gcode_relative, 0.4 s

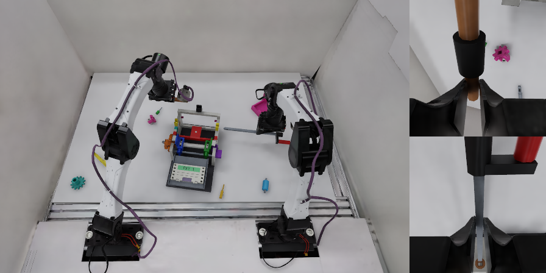R 384 -251 86, -1 -5 -100, -99 15 0, 9. L 509 165 161, 31 -14 -94, -93 14 -33, 17. Camera -170 -14 946, 53 -1 -85, -1 -100 0

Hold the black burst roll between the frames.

T1 G91 G1 X0.0 Y0.0 Z0.0 A0.0 B0.0 C0.0 S0.0
T2 G91 G1 X-20.5 Y-40.1 Z11.3 A-0.8 B-0.6 C-0.9 S0.0
